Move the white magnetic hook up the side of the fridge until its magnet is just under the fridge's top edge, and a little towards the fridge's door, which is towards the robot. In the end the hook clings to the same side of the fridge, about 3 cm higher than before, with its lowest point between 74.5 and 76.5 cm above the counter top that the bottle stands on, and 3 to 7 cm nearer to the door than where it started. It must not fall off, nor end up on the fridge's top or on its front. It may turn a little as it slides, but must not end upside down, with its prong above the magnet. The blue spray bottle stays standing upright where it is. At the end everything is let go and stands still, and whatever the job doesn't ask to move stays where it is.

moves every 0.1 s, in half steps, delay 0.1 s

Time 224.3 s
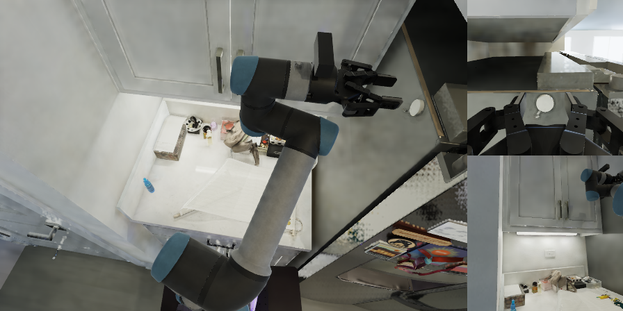C558 R576585338599500484484500401050

hold
hold
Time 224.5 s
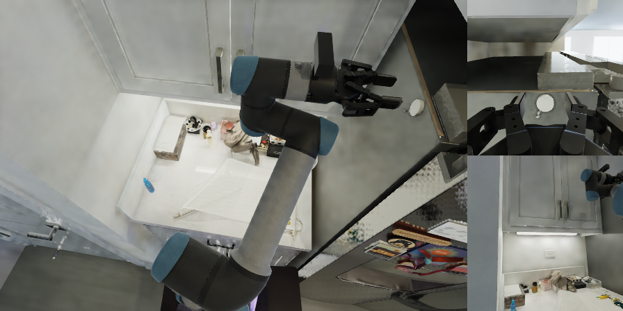C558 R576586338599500484484500401050

hold
hold
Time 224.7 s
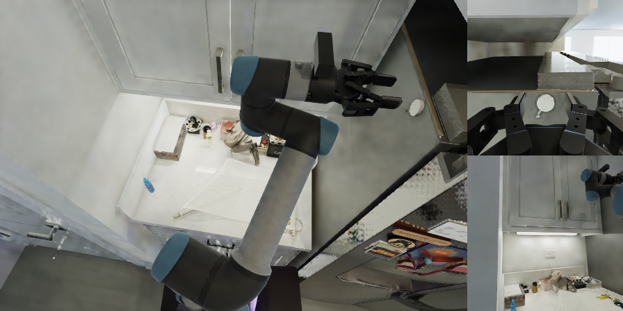C558 R576586338599500484484500401050

hold
hold
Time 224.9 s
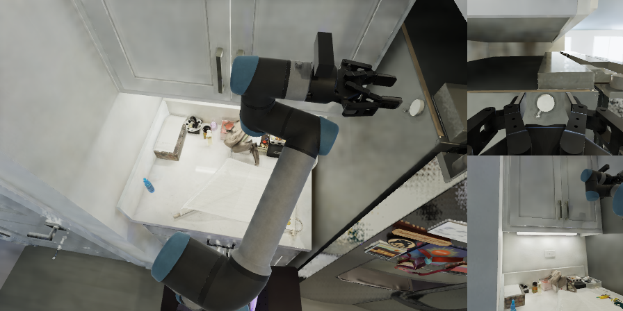C558 R576586338599500484484500401050

hold
hold
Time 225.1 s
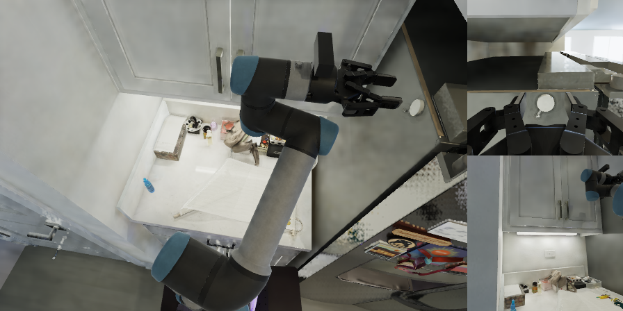C558 R576586338599500484484500401050

hold
hold
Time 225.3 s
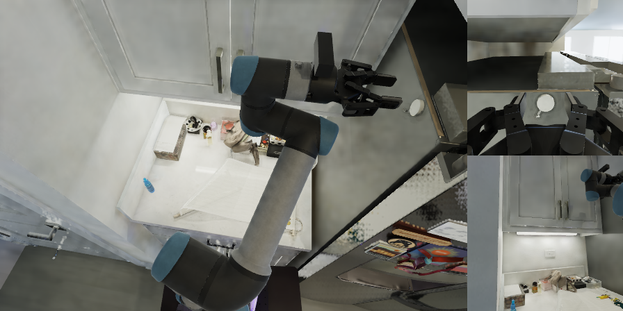C558 R576586338599500484484500401050

done
